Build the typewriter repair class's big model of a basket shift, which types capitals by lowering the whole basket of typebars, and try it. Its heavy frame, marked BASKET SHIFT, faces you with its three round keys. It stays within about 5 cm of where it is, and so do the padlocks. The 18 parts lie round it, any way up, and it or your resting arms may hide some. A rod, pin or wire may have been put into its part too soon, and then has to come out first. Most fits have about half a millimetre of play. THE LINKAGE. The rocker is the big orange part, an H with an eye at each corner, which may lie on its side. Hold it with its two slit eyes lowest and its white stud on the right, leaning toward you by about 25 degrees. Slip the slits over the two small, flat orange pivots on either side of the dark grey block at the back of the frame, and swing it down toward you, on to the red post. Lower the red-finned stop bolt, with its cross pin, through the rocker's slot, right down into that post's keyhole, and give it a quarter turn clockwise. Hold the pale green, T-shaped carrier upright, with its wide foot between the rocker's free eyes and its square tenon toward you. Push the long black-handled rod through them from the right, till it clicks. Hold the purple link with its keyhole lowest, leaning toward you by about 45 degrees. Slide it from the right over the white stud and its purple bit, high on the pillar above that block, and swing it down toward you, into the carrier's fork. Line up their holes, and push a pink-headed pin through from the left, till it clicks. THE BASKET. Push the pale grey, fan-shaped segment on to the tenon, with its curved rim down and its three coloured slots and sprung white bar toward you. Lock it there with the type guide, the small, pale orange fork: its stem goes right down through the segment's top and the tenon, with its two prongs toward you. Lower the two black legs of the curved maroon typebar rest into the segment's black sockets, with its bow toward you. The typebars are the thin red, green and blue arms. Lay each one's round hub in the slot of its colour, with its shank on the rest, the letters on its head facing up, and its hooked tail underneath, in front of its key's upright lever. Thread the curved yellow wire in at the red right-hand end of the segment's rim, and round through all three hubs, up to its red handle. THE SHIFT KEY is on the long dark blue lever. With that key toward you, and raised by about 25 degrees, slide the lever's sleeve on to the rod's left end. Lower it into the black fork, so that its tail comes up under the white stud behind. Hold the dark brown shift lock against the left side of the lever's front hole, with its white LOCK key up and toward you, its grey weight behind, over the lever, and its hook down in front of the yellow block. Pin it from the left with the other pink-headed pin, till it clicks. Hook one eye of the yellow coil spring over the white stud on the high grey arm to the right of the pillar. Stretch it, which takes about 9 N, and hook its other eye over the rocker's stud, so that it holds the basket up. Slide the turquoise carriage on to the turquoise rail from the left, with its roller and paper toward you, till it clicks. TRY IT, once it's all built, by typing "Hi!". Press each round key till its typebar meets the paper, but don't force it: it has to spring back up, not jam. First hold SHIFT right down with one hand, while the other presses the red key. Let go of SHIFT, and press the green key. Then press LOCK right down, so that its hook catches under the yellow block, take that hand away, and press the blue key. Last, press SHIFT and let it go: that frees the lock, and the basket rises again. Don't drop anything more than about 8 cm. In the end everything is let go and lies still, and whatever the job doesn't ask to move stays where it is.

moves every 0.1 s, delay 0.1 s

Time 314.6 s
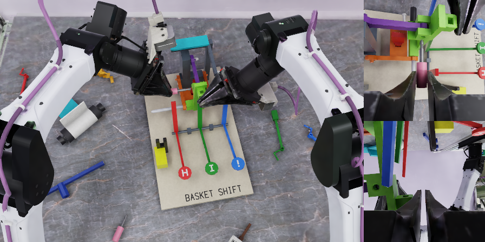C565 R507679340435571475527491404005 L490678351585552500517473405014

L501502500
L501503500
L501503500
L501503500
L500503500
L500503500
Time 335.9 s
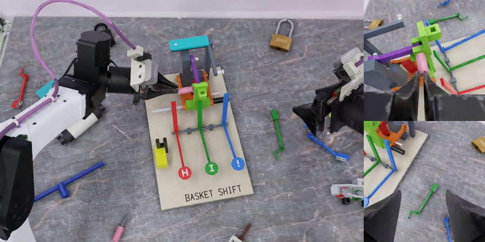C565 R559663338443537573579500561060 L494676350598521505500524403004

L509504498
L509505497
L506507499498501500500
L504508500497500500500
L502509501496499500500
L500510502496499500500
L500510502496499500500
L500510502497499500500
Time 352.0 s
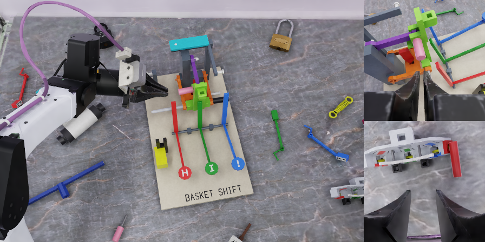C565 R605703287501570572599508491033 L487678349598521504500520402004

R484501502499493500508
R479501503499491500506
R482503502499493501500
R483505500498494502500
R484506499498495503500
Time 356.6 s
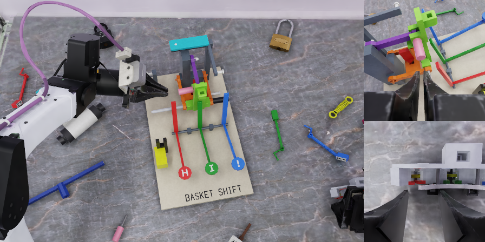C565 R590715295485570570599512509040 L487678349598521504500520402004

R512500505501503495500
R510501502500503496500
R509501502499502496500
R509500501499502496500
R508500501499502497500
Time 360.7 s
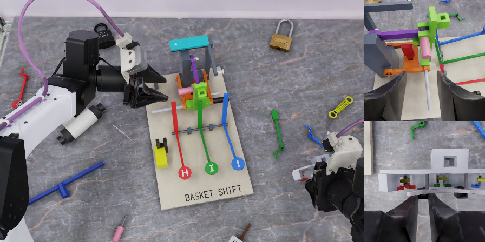C565 R564696303480571567598508520013 L486678352596523512513499401041

R474483524503511497490 L491479512490487499513
R473481526505511498490 L491480512490487499509
R471480528507510498490 L492482512491487499508
R469480529507509498490 L491484512491486499507
R468479529508508498490 L491487512490486499505
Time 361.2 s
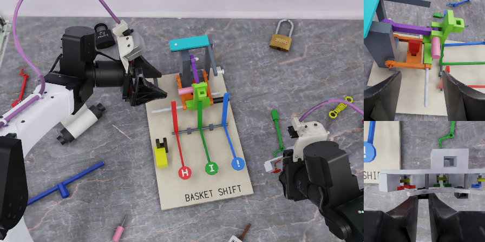C565 R549693307482575564598506520013 L485677355594527520525482405059

R467480530508508499490 L491490513490486499500
R466481529508508499490 L491493513490486499500
R466483528507507499490 L491495514491487499500
R464484527507506499490 L493494511494490499500
R463484527507506499490 L494493509498493499500
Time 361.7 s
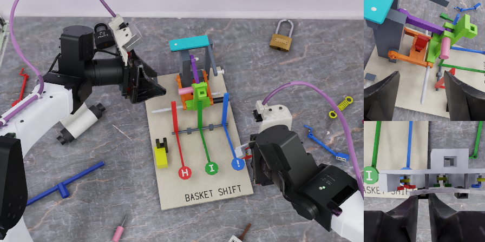C565 R533688314483575564598505521013 L483678357591530528537469413060

R464485526507506498490 L496492508500495499500
R463486526507505498490 L496492507502496500500
R464488524506505498490 L496492507502497500500
R472491521506505497490 L497492506503497500500
R475493519505505497490 L497492505503498500500
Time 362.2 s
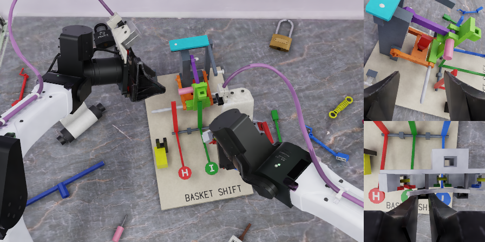C565 R515684321481573566597505522013 L482678358590531530540467414060

R479495517504505496490 L498494504
R484496514504505496490 L499494502
R486498513504505496490 L500494501
R490500511504504496490 L500495500
R493500511504504496490 L500496499
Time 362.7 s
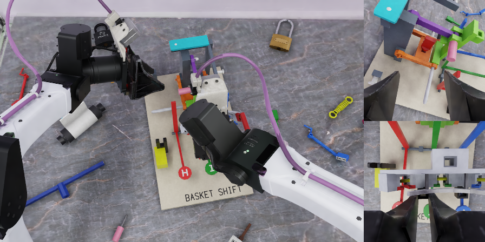C565 R506683325481573566597504523013 L482678360590531532541468415060

R498501513504505496490 L500496499
R503502514504505496490 L500496499
R505502515504505496490 L500496499
R506501513504505497490 L500498499
R506500514505504497490
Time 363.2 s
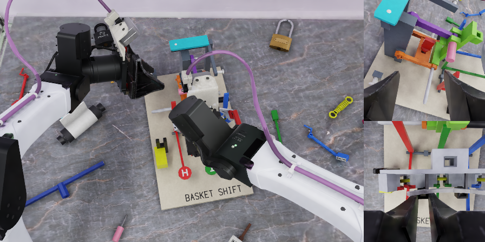C565 R503684327482573566597503523013 L482676360590530532541469414060

R505500516505504497490
R505499517505504497490
R504499519505504498490
R505497517505504498490
R504496514505503498490
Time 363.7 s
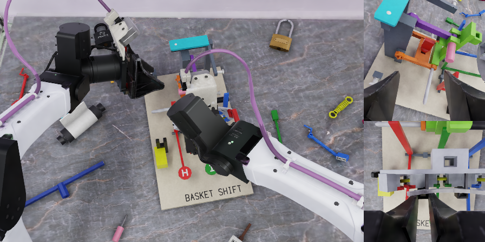C565 R503685329483574566598503521013 L482676360590530532541469414060

R504496513505503498490
R504497511505503498490
R504498511505503497490
R505498511505503497490
R504498510505503498490
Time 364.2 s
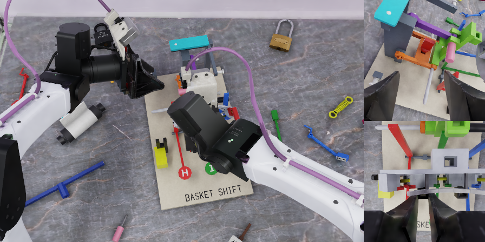C565 R503685330484573566598502521013 L482676360590530532541469414060

R504496508504502498490
R503496506503502499490
R502498503
hold
hold
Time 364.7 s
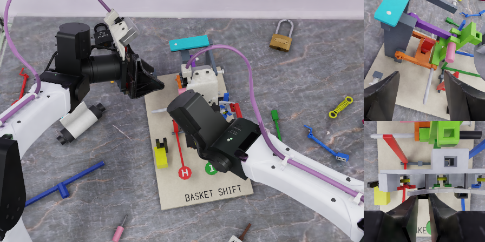C565 R504684332487571570598500519013 L482676360590530532541469414060

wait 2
R499500500
R499500502
R499500502
R499501502
hold
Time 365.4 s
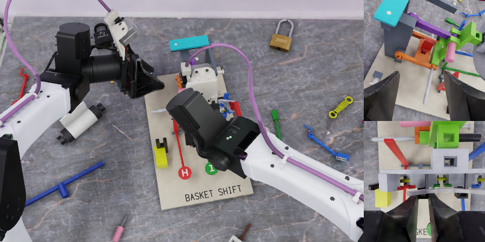C565 R504683333487570570598500518013 L482676360590530532541469414060

hold
R501501499
R501501499
R501501498
R500501498
R500501498
R500501498
R500501498
R500501498
R500501498
hold
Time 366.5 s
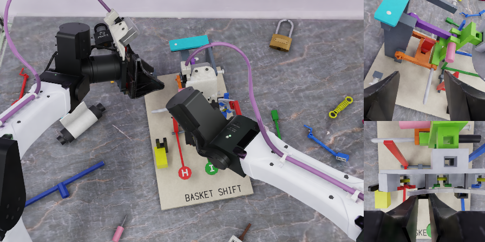C565 R504684333487570570598500519013 L482676360590530532541469414060

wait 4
R501500500
R500500501
hold
R500500502
R499500502
R499500504
R499500505
R499500506
R498500507
R497500505
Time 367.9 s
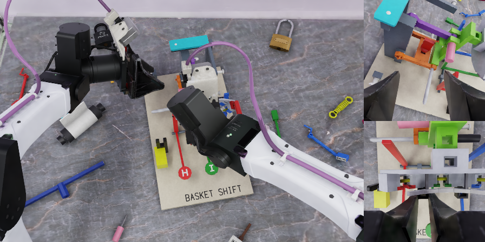C565 R504684334487571569598500519013 L482676359590530532541469414060

R497500504
R498500503
R498499503
R498500503
R498500503
R499500502
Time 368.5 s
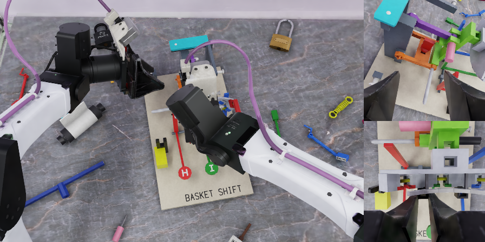C565 R503684334487571569598500519013 L482676359590530532541469414060

hold
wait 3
R500500502
R499500503
R499500505
R499500505
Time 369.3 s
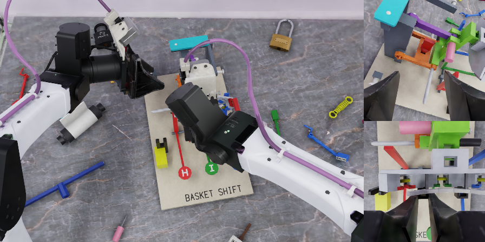C565 R503684335487571569598500519013 L482676359590530532541469414060

R499500505
R499500504
R499500505
R499500505
R499500505
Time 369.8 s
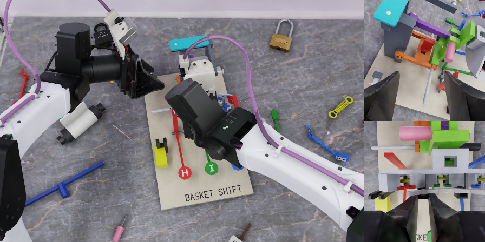C565 R503684337487571569598500519013 L482676359590530532541469414060

R499500504
R499500503
hold
hold
hold
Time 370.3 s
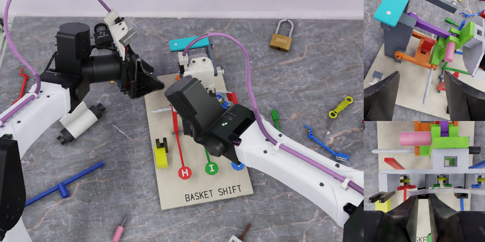C565 R503684338487571569598500519013 L482676359590530532541469414060

hold
R500500500500499501516
R500500500501500501516
R500500500501500501515
hold
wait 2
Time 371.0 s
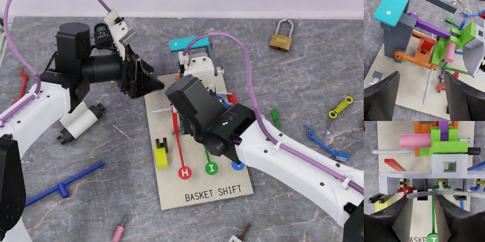C565 R502684339486571570598500519027 L482676359590530532541469414060

hold
R501501498
R501501498
R501500498
R501499498
